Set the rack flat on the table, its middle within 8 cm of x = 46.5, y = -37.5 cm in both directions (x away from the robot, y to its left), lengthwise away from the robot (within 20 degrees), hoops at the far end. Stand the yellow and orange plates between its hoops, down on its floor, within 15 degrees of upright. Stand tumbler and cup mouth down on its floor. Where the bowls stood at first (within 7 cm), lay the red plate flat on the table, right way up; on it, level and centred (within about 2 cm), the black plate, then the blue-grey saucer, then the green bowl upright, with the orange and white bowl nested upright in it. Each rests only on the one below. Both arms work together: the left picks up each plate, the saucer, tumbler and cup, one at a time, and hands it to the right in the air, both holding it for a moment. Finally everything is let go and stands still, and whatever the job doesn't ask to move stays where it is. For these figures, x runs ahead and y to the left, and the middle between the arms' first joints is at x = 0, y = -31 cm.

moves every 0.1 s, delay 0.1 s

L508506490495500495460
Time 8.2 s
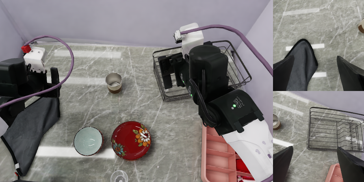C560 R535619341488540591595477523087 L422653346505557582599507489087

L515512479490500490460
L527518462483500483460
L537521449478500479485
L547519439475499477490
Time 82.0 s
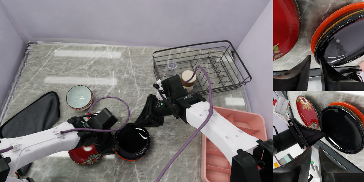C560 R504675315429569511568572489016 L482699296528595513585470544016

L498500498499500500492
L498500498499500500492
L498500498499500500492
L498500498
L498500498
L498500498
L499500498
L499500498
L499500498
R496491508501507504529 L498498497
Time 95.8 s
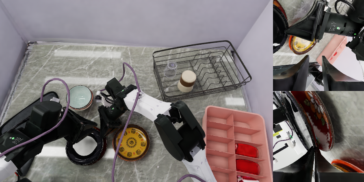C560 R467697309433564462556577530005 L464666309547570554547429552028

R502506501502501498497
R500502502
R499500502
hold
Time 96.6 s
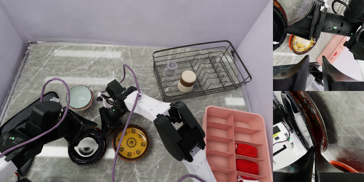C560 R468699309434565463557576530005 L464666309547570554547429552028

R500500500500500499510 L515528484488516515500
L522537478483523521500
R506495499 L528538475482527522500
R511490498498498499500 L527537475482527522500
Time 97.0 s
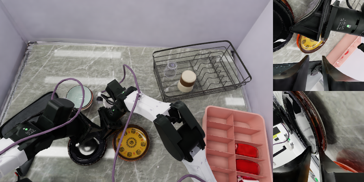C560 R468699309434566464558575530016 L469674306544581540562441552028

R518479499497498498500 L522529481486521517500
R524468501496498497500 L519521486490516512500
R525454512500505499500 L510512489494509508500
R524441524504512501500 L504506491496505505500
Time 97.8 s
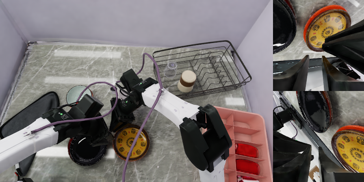C560 R481681312431568477565573519016 L478683302536591520581458542028

R552477515502540498500 L499502494497502503500
R549481512501537499500 L499503495498502502500
R538487508502527500500 L499502497
R530492504502519501500 L499501498
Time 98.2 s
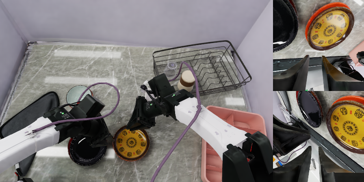C560 R499673311429570505570571491016 L477683301535592517582461542028

R517497505502511500500
R510500506502506500500
R505500509502504500500
R504500508503503500500
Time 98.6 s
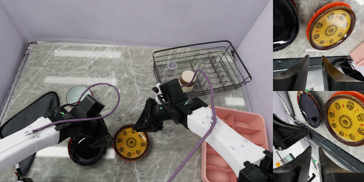C560 R502672310429570510568572487016 L477683301534592517583462542028

R504501508502503499500
R505501507502503499500
R504500506502502499500
R503500505
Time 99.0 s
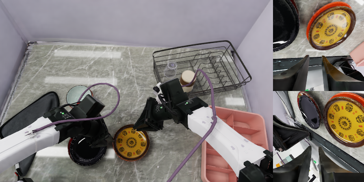C560 R503673311430570512569571486016 L477683301534592517583462541028

R501499502
hold
hold
hold
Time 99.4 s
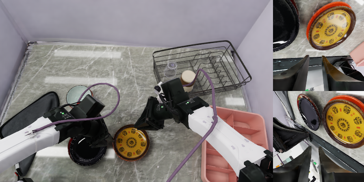C560 R504673312430570513569571486016 L477683301534592517583462541028

L506504501502499497500
L511507502504498495500
L515517498504497493500
L517524496504496492500
L515529496503497494500
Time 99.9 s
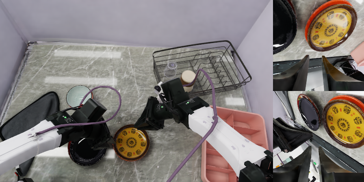C560 R504672312430570513569571486016 L479687299537591518582459540028

L514530498503498495500
L512526502502498497500
L509525503500497499500
L505519503499497500500
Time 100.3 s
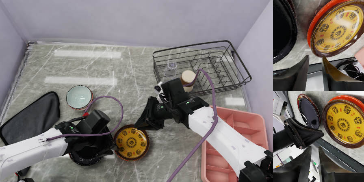C560 R504672312430570513569571486016 L482696295539590517581457539028

L502514503499497501500
L500510502
L499507501
L499505501
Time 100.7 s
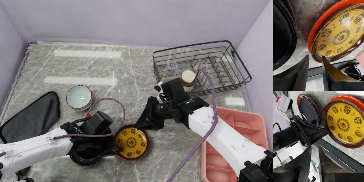C560 R504672312430570513569571486016 L483699296539591516582458539028

L499505501
L498505501
L498505501
L498505501
L498504501
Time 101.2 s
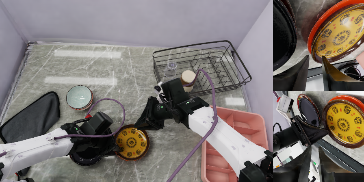C560 R504672312430570513569571486016 L483700295539591517581458540028

L499502501
hold
hold
hold
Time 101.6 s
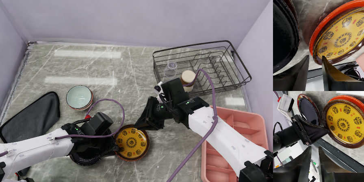C560 R504672312430570513569571486016 L483700296538591517581458542028

hold
L500500500500500500472
L500500500500500500472
L500500500500500500483
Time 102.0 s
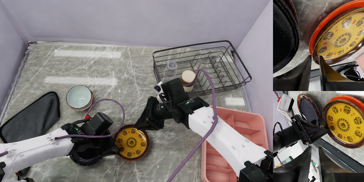C560 R504672312430570513569571486016 L483700296538591518581458542012

L499500499499501500495
L498501498499501501495
L498501498499501501495
L498501498
L498501498
L498501498
L498501498
L499501498
L499501498
L498501498
L498501499
R508501493499502500529 L499497499500501499495
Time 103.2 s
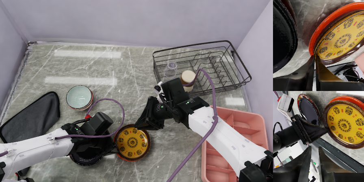C560 R504672312430570513569571486016 L483700296538591518580458542006

R516501487499504499528 L500493499501501498495
R534502471497507497521 L507483503506501489495
R549507456494509495500 L514474507511502481495
R556511449492510494500 L513467505514502474496
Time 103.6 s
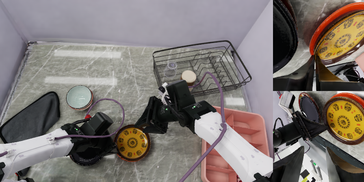C560 R508670308430569517568572486044 L483700296540590519580456541006

R555513449492510494500 L513460507516502470496
R542514462494508495500 L507460500511505477497
R530515474496507497500 L501461492505510485497
R516515485495504497500 L508455495504517488498
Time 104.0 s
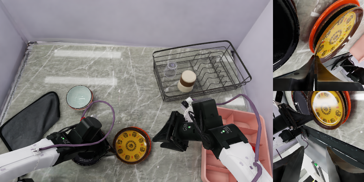C560 R524668295434570526567571478044 L482694293555581523573441534003

R509516490495502498500 L513451499504522490498
R504516493494500498500 L520449513507517489498
R503516494495500498500 L524450524509511488498
R503515494495500498500 L517467519506505490498
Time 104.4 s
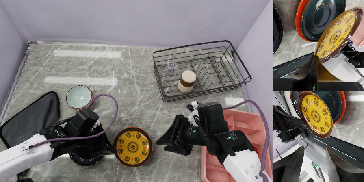C560 R525668294434571527567571477044 L484685293560578515575438522003

R503515494495501498500 L511479513503502492498
R502513495495501498500 L509483508502501493498
R501508498497501499500 L509482508503500492498
R501504500 L510482509503500492498
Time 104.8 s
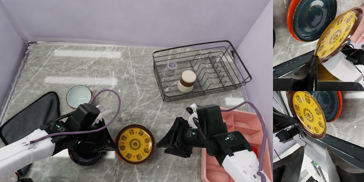C560 R525671292435572524567569475044 L485683295562578514575437519003

R501502501 L510481510504500492498
L510481510504500492498
L509484510504499493498
L507488507503499495498
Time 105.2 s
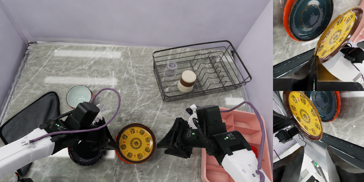C560 R526672292435572523568569474044 L486681296564575514573434519003

L504493504502499497498
L502496502
L501497501
hold
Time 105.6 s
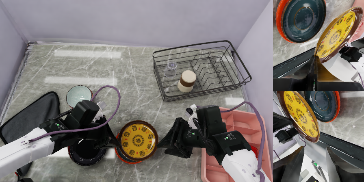C560 R526672292435573524568569474044 L488679297567573515571431517003

hold
hold
R496502504501501500500
R494504507503502501500
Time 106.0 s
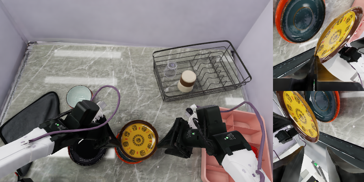C560 R526672292436573524568569474044 L488679297567573516570431518003

R490508507502502501500
R488511505
R485511504
R485510504
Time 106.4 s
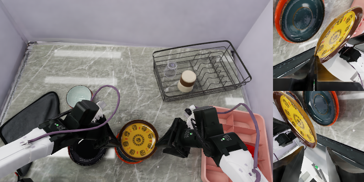C560 R524676294436573525567569472044 L488679297567572516570431518003

R488508502501499500500
R490507499500498500500
R493504499
R495502499
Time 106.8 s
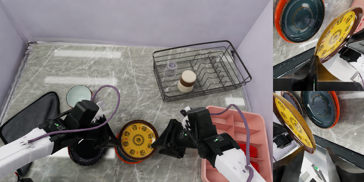C560 R522678294436573525568568472044 L488679297567572516570431518003

R496500500
R497499499
R497499499
R497499499
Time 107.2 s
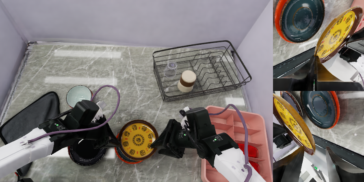C560 R521679294436573524568568473044 L488679297567572516570431518003

R498499499
hold
hold
hold
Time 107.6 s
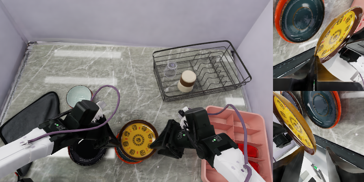C560 R521679293436573524568568473044 L488679297567572516570431518003

hold
R500500500500500500460
R500500501500500500460
R500500500500500500469
hold
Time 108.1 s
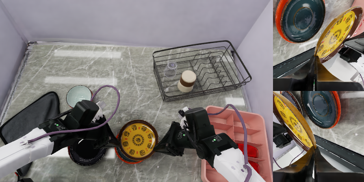C560 R521679293436573524568568473004 L488679297567573516570431518003

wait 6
L500501500500500500524
L500500500500500500524
L500500500500500500521
hold
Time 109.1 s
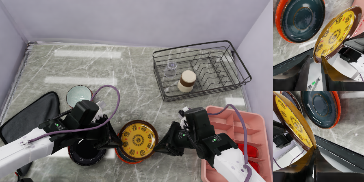C560 R521679293436573524568568473003 L488679297567573516570431518025

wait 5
L493499494498501501500
L486497489496502503500
R506497503505493498498 L478497488493499508500
R513495506510487495498 L471499489490496513500
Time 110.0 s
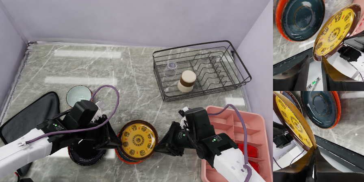C560 R521679293436573524568568474003 L486677296566574515571432518026

R523486519519480491498 L471506496487490521500
R530474531526474489498 L470514500485486527500
R536462545532471488498 L474523504484484534500
R540458550534470486498 L477533503482484538500
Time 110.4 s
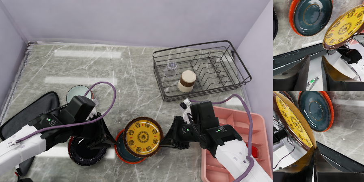C560 R527676300440575526577564493003 L481674298555582516578443527026

R543458552533469484498 L481536502483486538500
R543459552533469483498 L485533499486489535500
R544460553532468480498 L490525499490493526500
R545461553532469479498 L496519500493496519500
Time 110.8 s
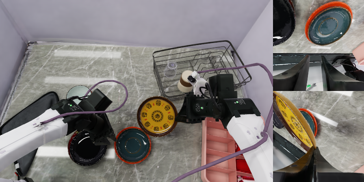C560 R541663319445575537583546531003 L480681301527596510587471540026

R545461554532468476498 L495515498495497513500
R547463555531469475498 L493512496495498509500
R548466556531470472498 L491511495496498508500
R550468558530470470498 L490511495496498507500
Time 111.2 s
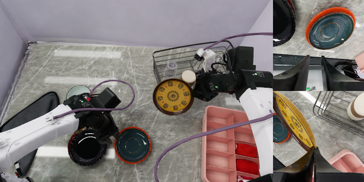C560 R556650341451573547575509565003 L481682302520597509588478541026

R551472558529471468498 L491510495496498507500
R551474559528471467498 L492510495496498506500
R551479559527472465498 L493509496496498506500
R551482558526472464498 L495507497497499504500
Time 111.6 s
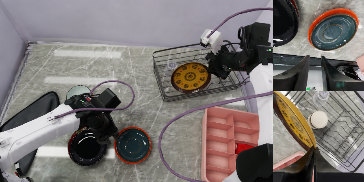C560 R569643358458573555556474578003 L480683301517598508589481542026

R550487559525473462498 L497504498
R550490559525473461498
R548495555522476464498
R545497553520479466498
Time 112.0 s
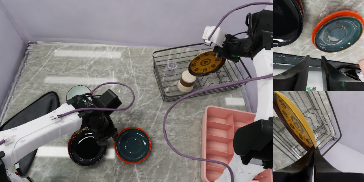C560 R582643376468573560522444580003 L479685301514599506589485544026

R537497541515486476498
R528496529511492484498
R518491515508496490498
R513486508506498494498
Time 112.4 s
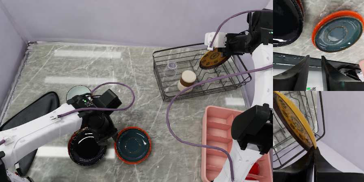C560 R592648387474573563497435576003 L479685301514599506589485544026

R510483505506499495498
R510484504505500497498
R509489501504501497498
R509490501503501498498
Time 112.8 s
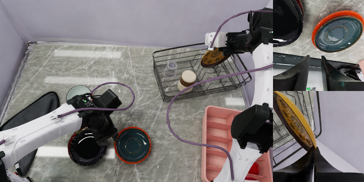C560 R592646388474572564495433574003 L479685301514599506589485544026

R509490501503501498498
R506491501503501498498
R503493501
R500497500
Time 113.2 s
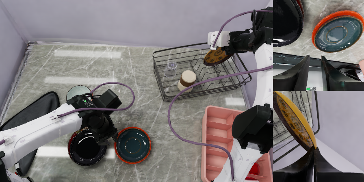C560 R595644389476571566494431573003 L479685301514599506589485544026

R498497500
R498497500
R498498499
R499498499
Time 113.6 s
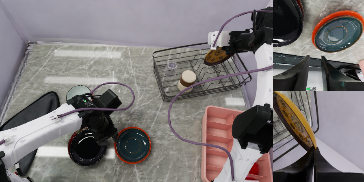C560 R595644389477571566494431572003 L479685301514599506589485544026

R499499499
R499499498
R499500498
R500499498
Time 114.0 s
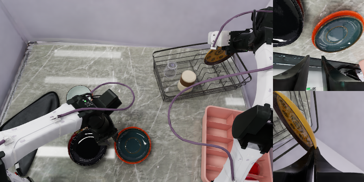C560 R595644389477571567494431572003 L479685301514599506589485544026

R500498498
R499497498
R499497498
R502497499500502499498 L506504500502499498500
